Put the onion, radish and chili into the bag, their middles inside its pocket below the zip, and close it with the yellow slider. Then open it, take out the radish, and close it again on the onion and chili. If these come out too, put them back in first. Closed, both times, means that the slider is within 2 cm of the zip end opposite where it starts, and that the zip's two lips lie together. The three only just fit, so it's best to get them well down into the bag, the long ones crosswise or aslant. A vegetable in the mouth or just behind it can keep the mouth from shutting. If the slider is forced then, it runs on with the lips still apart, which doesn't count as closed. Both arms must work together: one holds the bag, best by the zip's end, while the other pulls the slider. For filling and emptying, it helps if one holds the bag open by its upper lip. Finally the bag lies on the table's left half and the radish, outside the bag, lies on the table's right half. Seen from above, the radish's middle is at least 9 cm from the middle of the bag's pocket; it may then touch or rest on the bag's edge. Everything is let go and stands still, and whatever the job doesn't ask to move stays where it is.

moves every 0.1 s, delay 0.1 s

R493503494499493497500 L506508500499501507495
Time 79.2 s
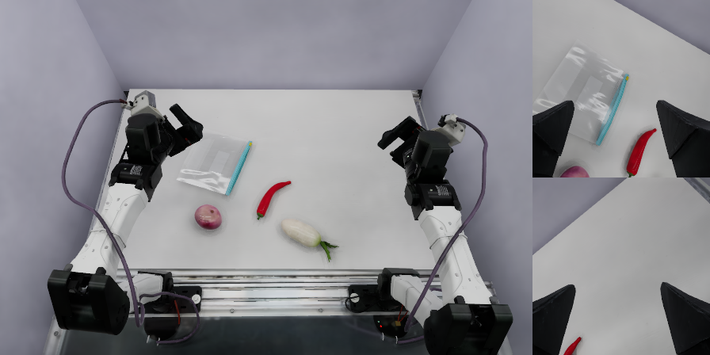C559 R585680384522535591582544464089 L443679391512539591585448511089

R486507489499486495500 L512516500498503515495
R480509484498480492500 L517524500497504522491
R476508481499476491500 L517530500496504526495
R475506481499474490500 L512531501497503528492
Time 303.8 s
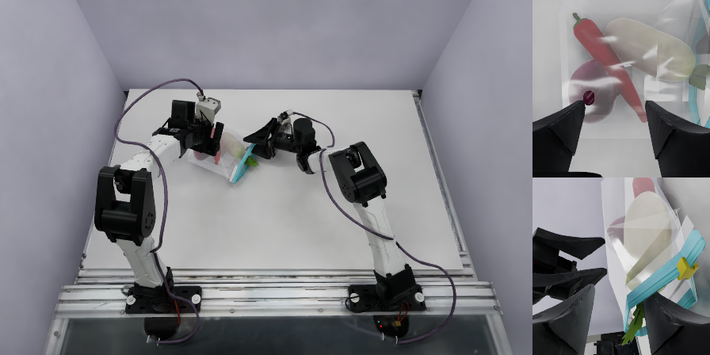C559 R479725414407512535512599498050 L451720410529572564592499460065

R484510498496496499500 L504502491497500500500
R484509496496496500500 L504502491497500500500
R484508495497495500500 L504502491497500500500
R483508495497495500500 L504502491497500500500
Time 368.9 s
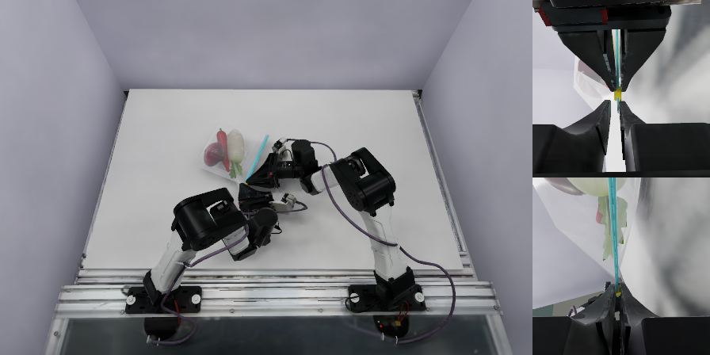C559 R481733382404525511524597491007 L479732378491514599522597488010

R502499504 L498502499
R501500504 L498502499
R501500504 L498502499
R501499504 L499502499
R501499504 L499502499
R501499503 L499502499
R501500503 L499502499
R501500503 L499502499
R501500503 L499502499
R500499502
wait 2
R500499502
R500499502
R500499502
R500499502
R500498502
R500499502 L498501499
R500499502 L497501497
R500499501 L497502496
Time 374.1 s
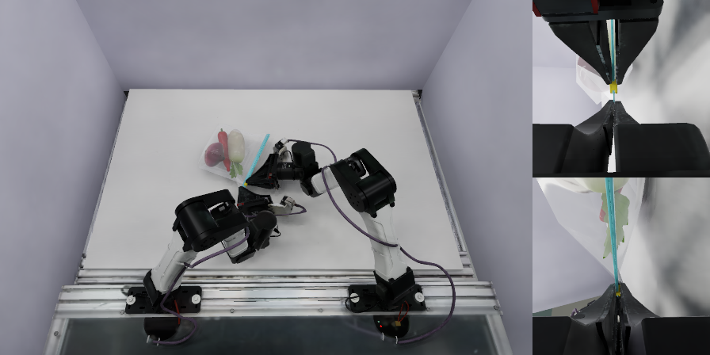C559 R481732382404525515524597491006 L478733377491514599523597488002

R498502493498497500494
R498501494498497500494
R498501494498497500494
R498502494498497500494
R499501494498497500494
R499501494499497500494
R499501494499497500494
R499501495
R499501495
R499501495
R499501495
R499501495
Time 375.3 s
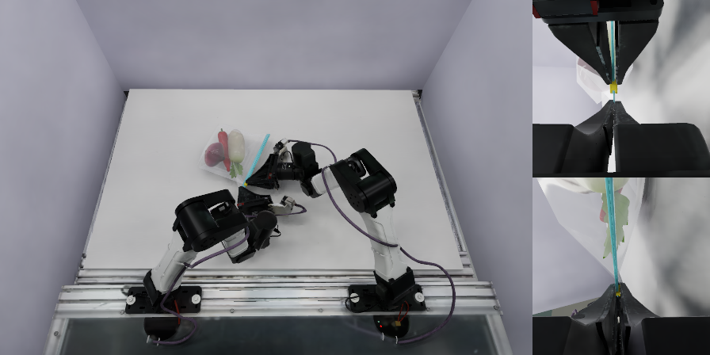C559 R481732382404525515524597491006 L478733377490514599522597488001

R499501496
R499501496
R499501496
R499501496
R499501497
R499501497
R499501497
R499501497
R499501497
R500501497
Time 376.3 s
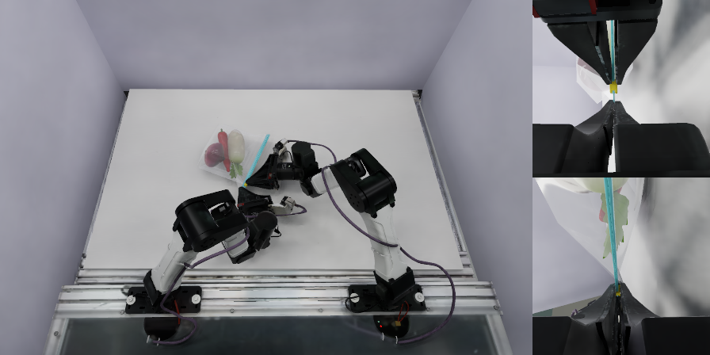C559 R480732382404525515524597491006 L478733376490514599522597489001

R499501497
R499501497
R499501497 L501500500500501500514
R499501497 L501500500500501500509
R499501497 L501500500500501500507
R500499503
R500499504
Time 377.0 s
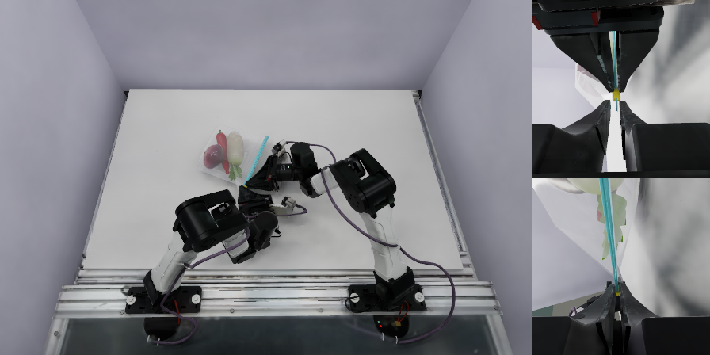C559 R480733380404526512525596490006 L479733376491514599521597488011

R500499504
R500499504
R500499504
R500499503 L499500500
R500499503 L500500500
R500499504 L500500501
R500499503
R500499503
R500499503
R500499503
R500499503
R500499503
R500499503
R501500502 L500501501500500500490
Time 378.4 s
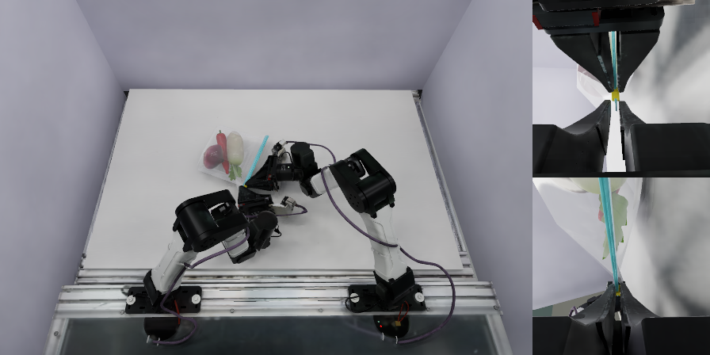C559 R480732380404525512524597491006 L478732377491514599522597489010

R501500502 L500501500500500500490
R501501502 L500501500500500500495
R501502501
R501502501
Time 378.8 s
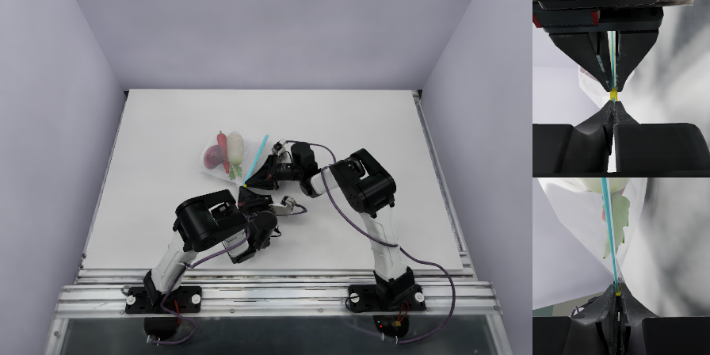C559 R480732381404524512523597491007 L478732377491513599523597489002

R501502501
R501502501
R501502501
R501502501
R501502501
hold
R501502501
R501502501
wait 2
R502501505
R504501509
R506501516
R508500522
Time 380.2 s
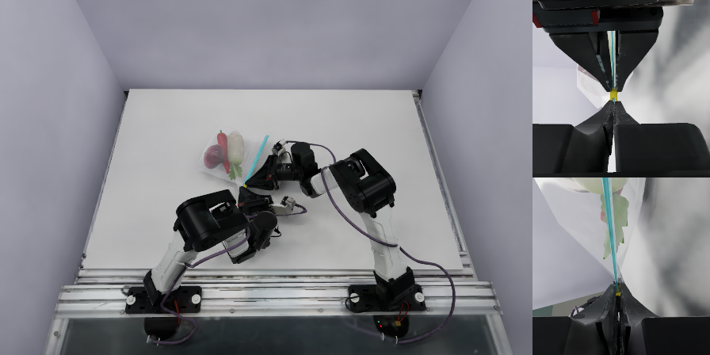C559 R480732381404525512524597491006 L479733377491514599523597489002

R511499532
R514498542500503500494
R518498553501505499494 L499498499
R521497562502508499494 L498498499
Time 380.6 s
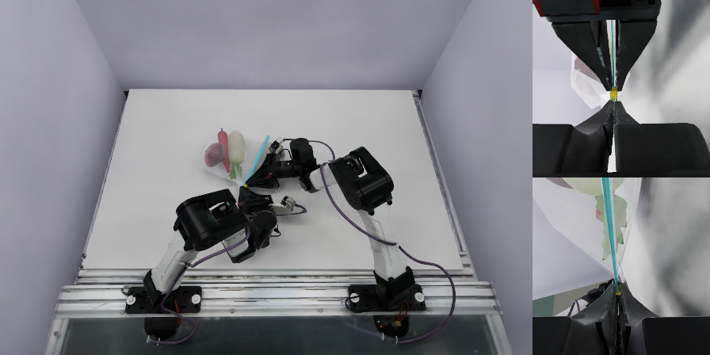C559 R480733382403523502523597490007 L479733378492515599522597487002

R525496569503510498494 L497497498
R526496573503512498494 L497498498
R526496573504513498494 L497498498
R526496573504513497494 L497498498
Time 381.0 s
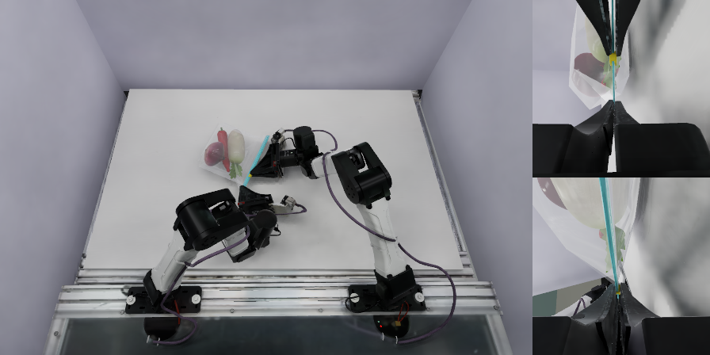C559 R484733394402522499522597490007 L479733378492514599522597488002

R527496573504513497494 L498498498
R527495575504514497494 L498498498
R528496574504514497494 L499499498
R528495570504514496494
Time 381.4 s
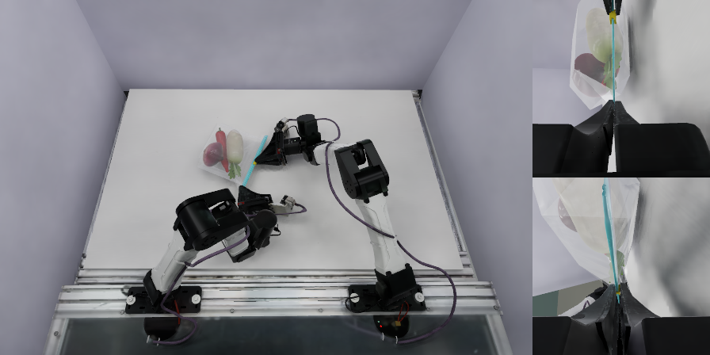C559 R488734406402521498521597490006 L478733378491514599521597488002

R526495563504514496494
R525494557504514496494
R524494552504514496494
R523494549504514496494
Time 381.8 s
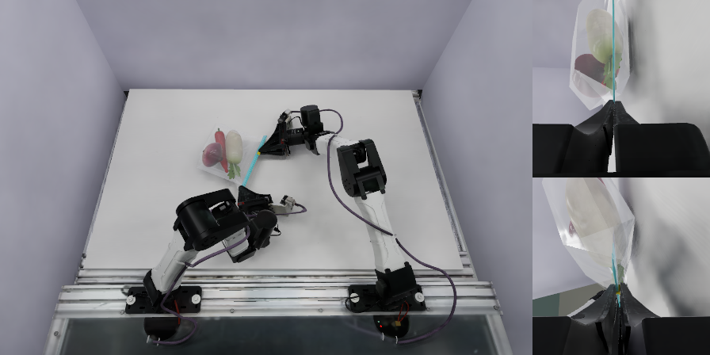C559 R490734414402521499521597489007 L478733377490514599521597488002

R522494547504514496494
R521494543504514496494
R521494542504514496494
R520494541504513496494
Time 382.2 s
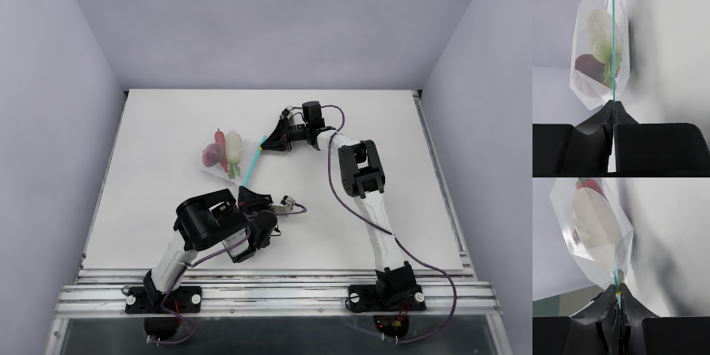C559 R491734418402521499521597489007 L478733377490514599522597488002

R521493543505513497494
R521493543505513497494
R520493539504513497494
R519493536505513496494
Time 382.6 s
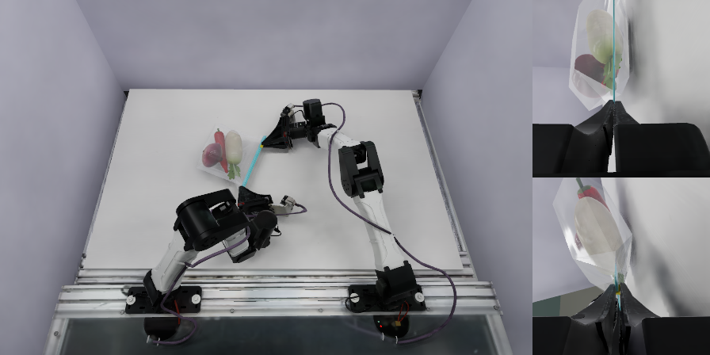C559 R492734421402521499521597489007 L478733377490514599522597489002

R518493533505513496494
R518493532505513496494
R518493532505513497494
R518493532505513497494
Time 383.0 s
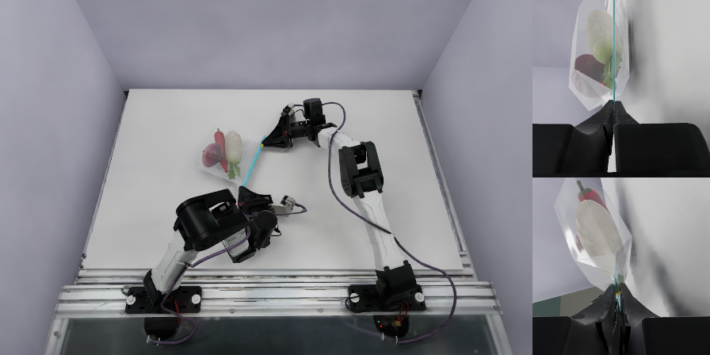C559 R493734421402522500522597489007 L478733377490514599522597489002

R517493531505512497494
R513493527505511497494
R507494520504508497494 L497501500
R502497511503505498494 L496502500
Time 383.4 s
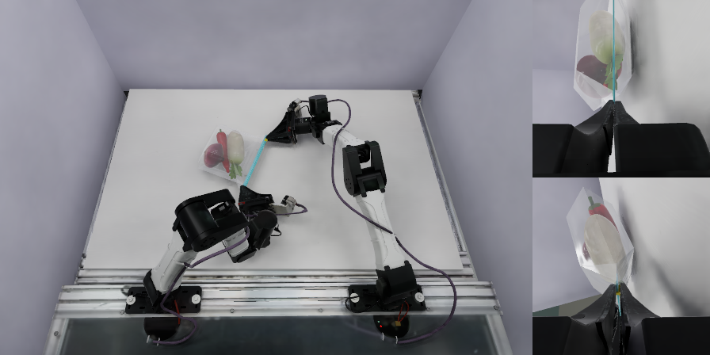C559 R497733428403524509523597489007 L479732377492514599523597488002

R499498505502502499494 L496503500
R498498504 L495503500
R499498504 L496503499
R499498504 L496502499
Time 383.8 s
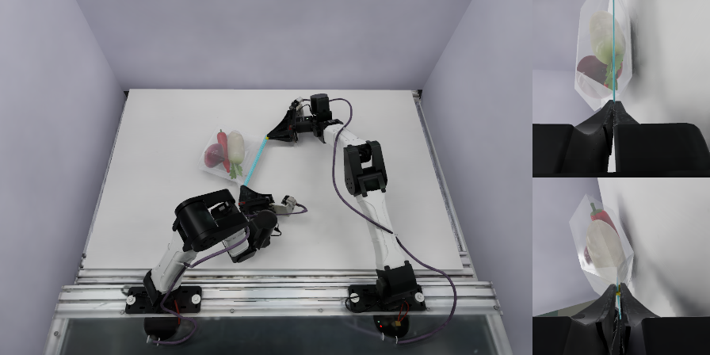C559 R497733428403524509523597489006 L479732377492514599524596489002

R499499503 L496503499
R500500503 L496503499
R501500503 L496503499
R501500503 L496503499
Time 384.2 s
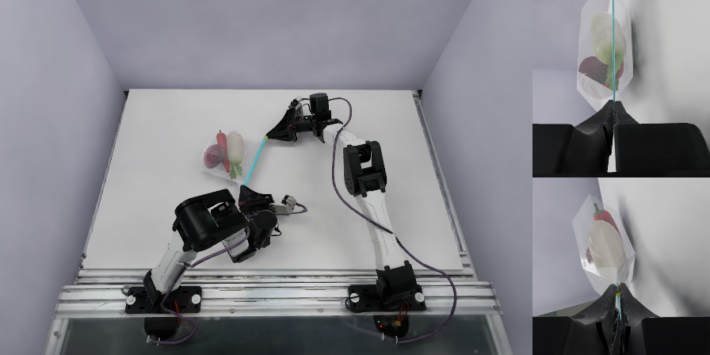C559 R496733428403524509523597490006 L479732377492513599524596489002

R501501502 L497503499
R502501502 L497503499
R502501502 L497503499
R502501502 L497503499
R502501502 L497503499
R502501502 L497503499
R502501502 L497503499
R502501501 L497503499
R501501501 L497503499
R501501501 L498502499
R501501501 L498502499
R501501501 L498502499
R501501500 L497502499
R501501499 L498502499
R500501498 L498502499499499501533
R500501497 L498502499499499501533
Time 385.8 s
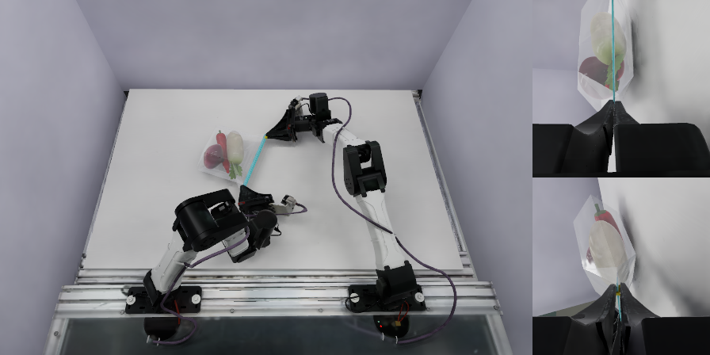C559 R496732429404524510523597490006 L479732377492513599523597489004

R500501496 L498500496499500501528
R495499484497495502494 L506495497501503497500
R487496476496491504494 L506489491501504495500
R483494471495488504494 L506484485502505494500
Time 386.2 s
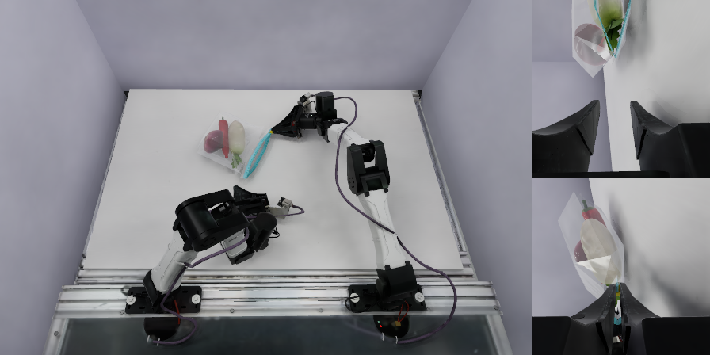C559 R501735436407527523526596492006 L474734374486515598516598487034

R483493470495487504494 L507473485502505492500
R485493471495488504494 L509462488504505490500
R486493472495488504494 L510454495503504488500
R488492476495489504494 L509453498502503489500
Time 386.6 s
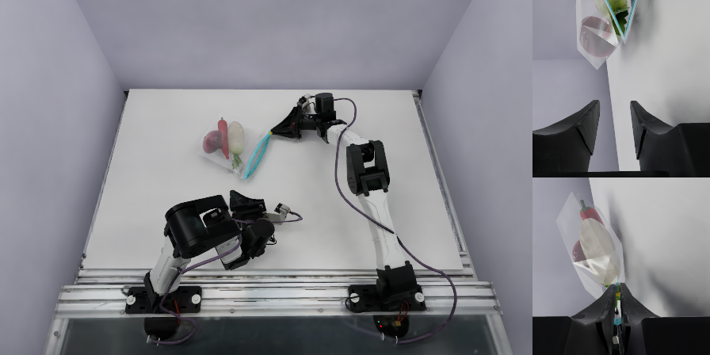C559 R500735434406527521526596491006 L473729370487515598516598487034

R492491483497492503494 L506461504498502487531
R499491490498494503494 L504470508494502485531
R504490497500497503494 L503480515491501481523
R505491501 L504485520488501477500
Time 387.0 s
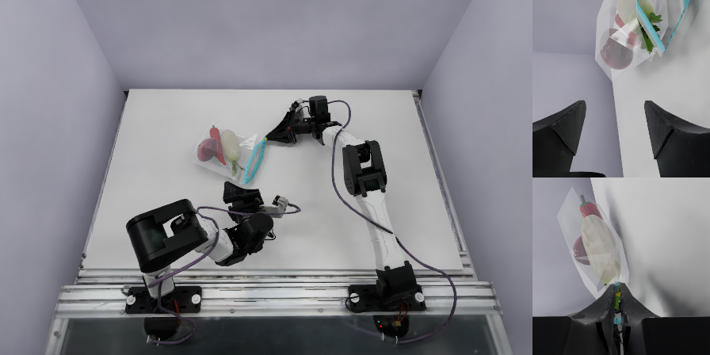C559 R496735428404526512525596489006 L470718369485518597525596486064

R504492502 L504488524487501474500
R502493503 L505490522486502473500
R502495503 L506491521486502471500
R502497504 L507490521485502470500
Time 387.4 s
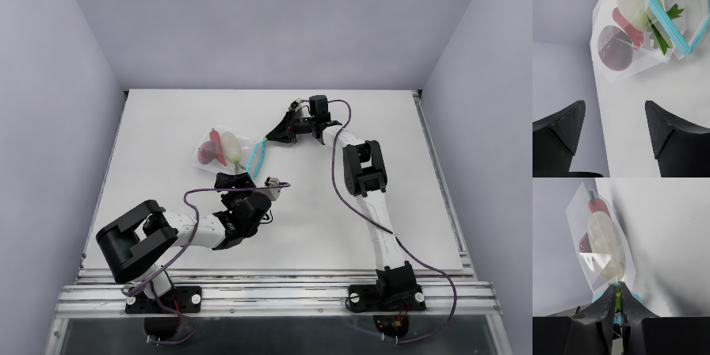C559 R496734428404525511524597489006 L466716374483529594541589480064

R502499504 L508488521486502469500
R502501503 L509485521486502469500
R502501503 L509484520487502468500
R501501502 L510482520487502468500
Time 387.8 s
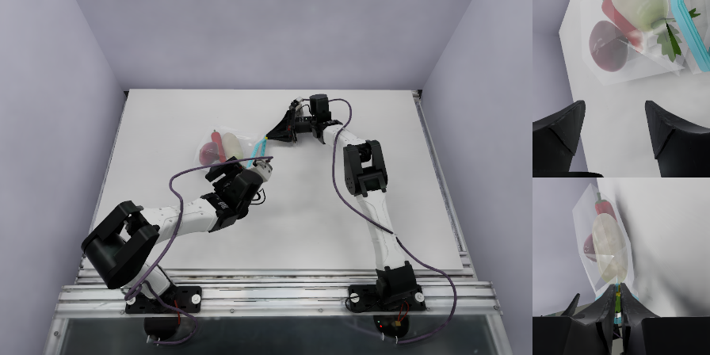C559 R496733428404524511523597490006 L462716380485545588559575472064

L510481520488502468500
R499502501 L511478519489502467500
R499502500 L512477519490502467500
R499502500 L512475519490502467500
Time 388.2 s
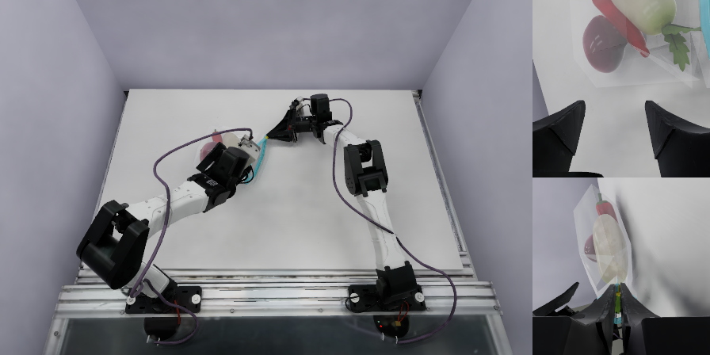C559 R497733428404524512523597491006 L458715385491561579577554467064

R500502500 L513473520490502467500
R500502500 L513474521490502467500
L513477521490502468500
L513481519489502469500
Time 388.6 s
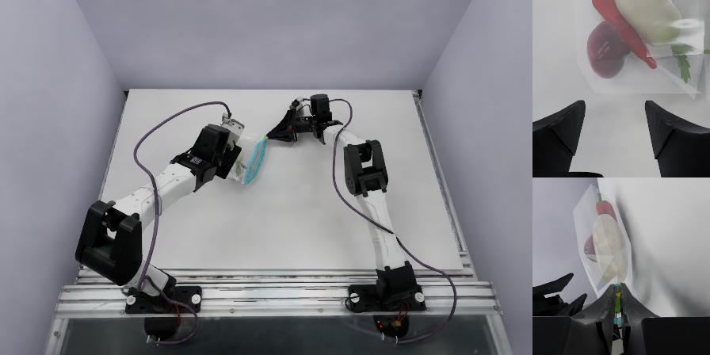C559 R497733428404524512523597491006 L455711391501570572590531469064

L514483520490503471500
L515482522492503472500
L516486524496504476500
L517489524498505480500
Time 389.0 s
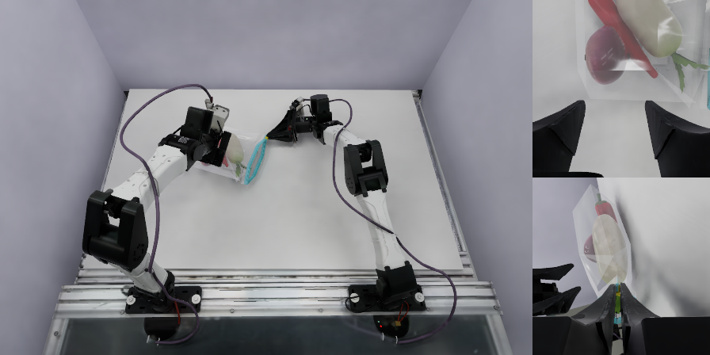C559 R497733428404524512523597490006 L452712396510577563595510472064

L518489522501506484500
L519486522504506487500
L518483522506506489500
L517480522507506489500
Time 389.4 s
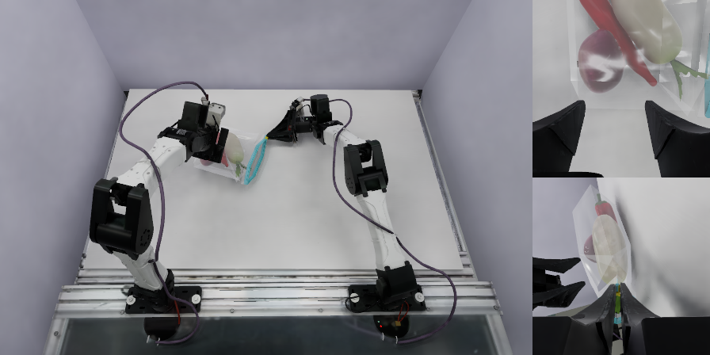C559 R497733428404524512523597490006 L453717398514580558596504471064

L516479524508505490500
L515478525509505490500
L515478526510505490500
L515477527510505490500
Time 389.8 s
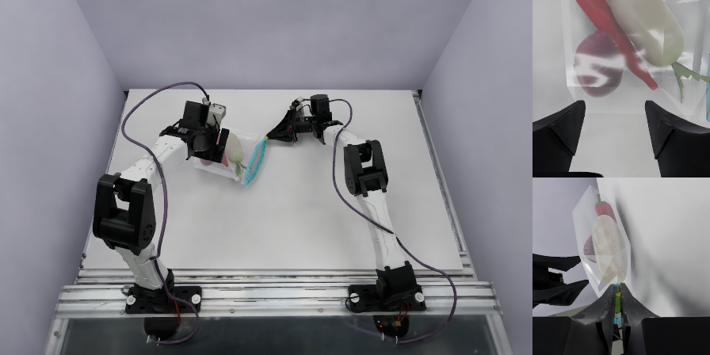C559 R497733428404524512523597490006 L453719399515581556596503471064

L515475526511505490500
L516472524511505491500
L516471522511505491500
L516471521511505491500
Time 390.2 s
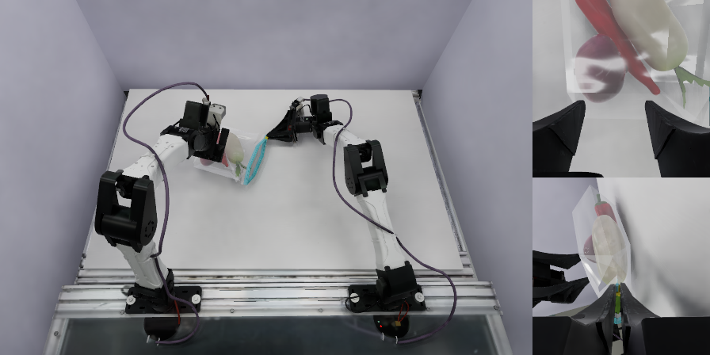C559 R497733428404524512523597490006 L453720401515581556596502471064

L516471521511505491500
L516471521511505491500
L514473519510505491500
L511480513507504493500
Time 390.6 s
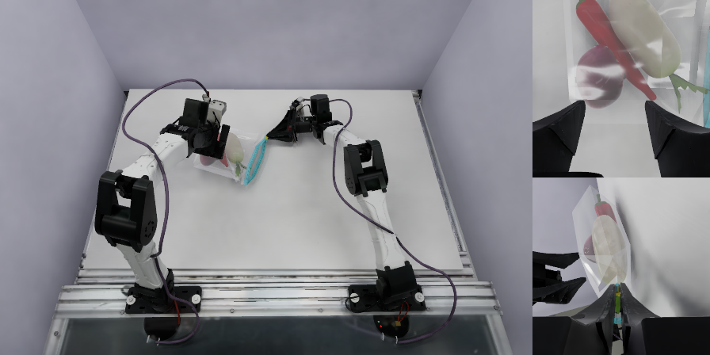C559 R497733428404524512523597490007 L454717404518578560595501470064

L507489505503503495500
L504495500501502498500
L502498498
L500499498
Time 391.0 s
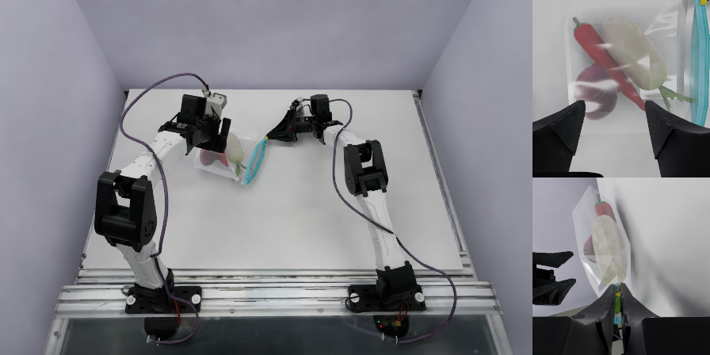C559 R497733428404524512523597490007 L457713406524574563594497467064

hold
hold
hold
hold
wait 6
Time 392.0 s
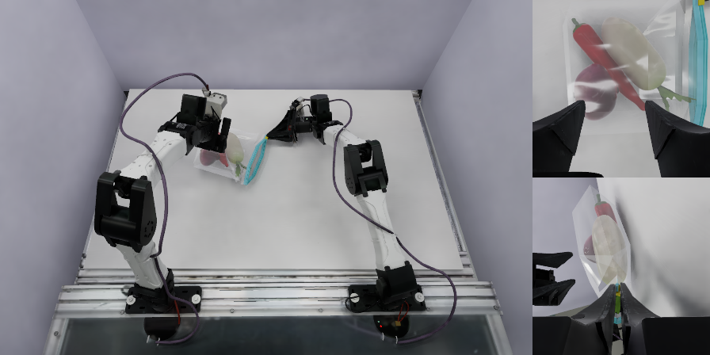C559 R497733428404524512523597490007 L457713406525574563594497467064

L499502499
L499502499
L500502499
L500502499
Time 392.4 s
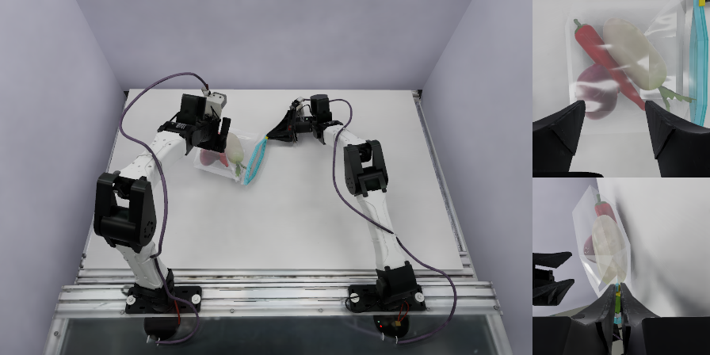C559 R497733428404524512523597490007 L457713406524574563594498467064

L500509499
L501516499
L501520499
L501523499
L501520501
L501518503
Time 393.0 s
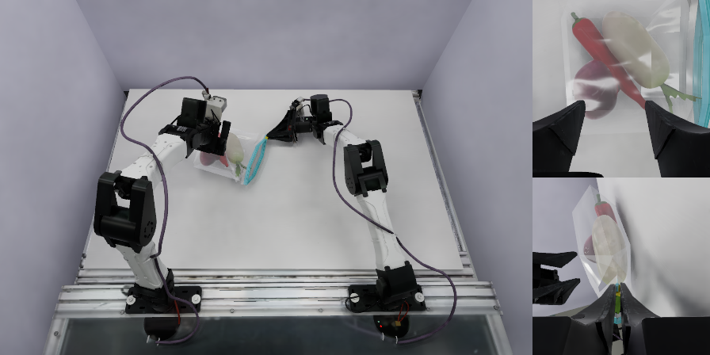C559 R497733428404524512523597490007 L456716405524574563594498467064

L501517504
L502518503
R500500500500500500518 L502518502
R500500500500500500518 L501518501
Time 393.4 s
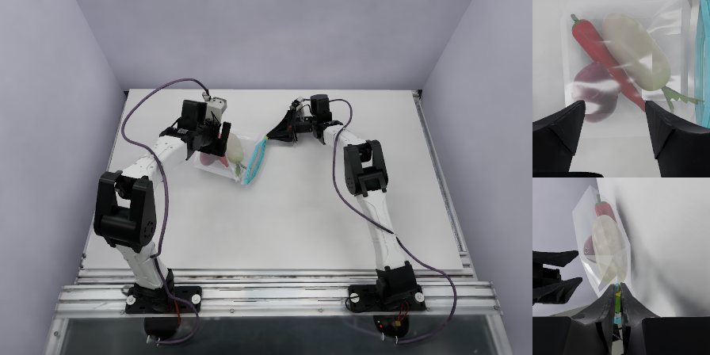C559 R497733428404524512523597490007 L456717406524573564594498467064

R500500500500500500516 L501517501
L501516501
L501516500
L500516500
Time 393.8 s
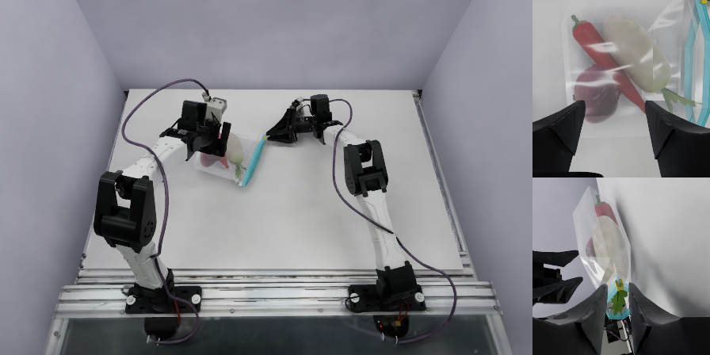C559 R497733428404525512523597490023 L456717406524573565595498467064

L500516500
R502499500 L501512500
R504499500 L501505500
R512497498 L501502499
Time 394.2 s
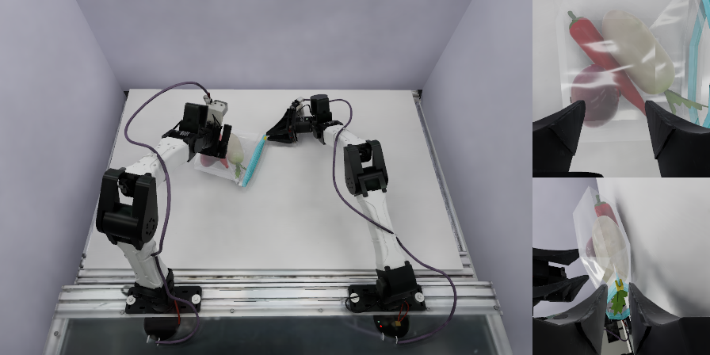C559 R497733428404525512524597490023 L457720407524573564595498467064

R520494498 L500502498
R525490494504500499500 L500502498
R527487492510499499500 L500502498
R521487483517498498500 L500502498
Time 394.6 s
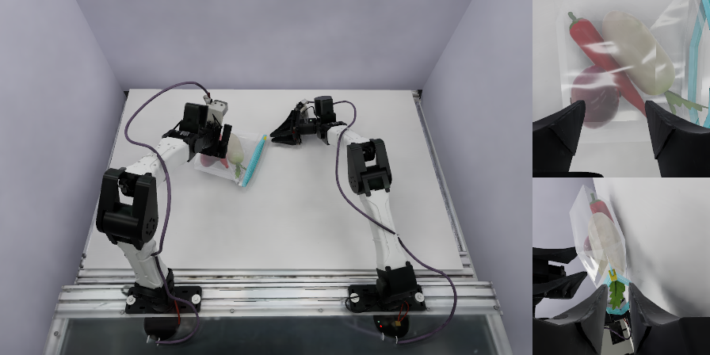C559 R503734427405527514525596487023 L457720407524573564595498467064

R514488478524497498500 L500502498
R507490474529497497500 L500502498
R506490478534498497500 L500502498
R504491481537499496500 L500502498
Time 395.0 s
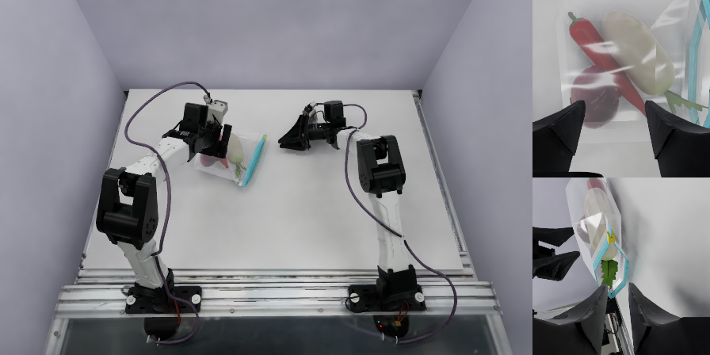C559 R508732417405528516529596501023 L457721407524573564595498467064

R503490482539500496500 L499502498
R502491483539500495500 L499502498
R500491482539500495500 L500502498
R498491484539499494500 L500502498
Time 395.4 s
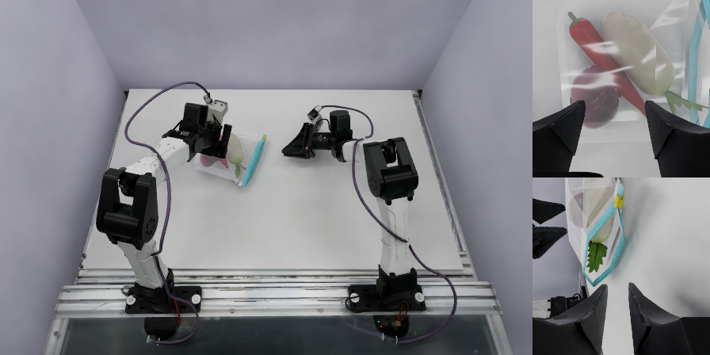C559 R510730408407528524534590526023 L457721407524573564595498467064

R497492485539500494500 L500502498
R493494487538500493500 L500502498
R491495488538500492500 L500502498
R487496490537500490500 L500501498
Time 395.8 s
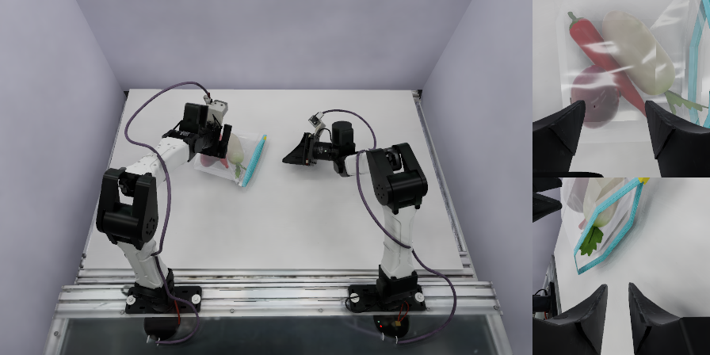C559 R510730400409527531539577550023 L457721407524573564595498467064

R485497491536501489500 L499502499
R485497492536502488500 L500501499
R486498492535502488500 L500501498
R487499492535503488500 L500501498
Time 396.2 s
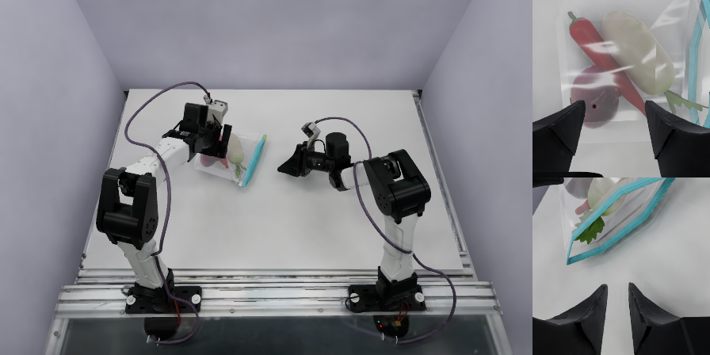C559 R506730394411527536545559567023 L457721407524573564595498467064

R487499493535503489500 L500501499
R488498495533503489500
R489496498531503491500
R491493501528503492500
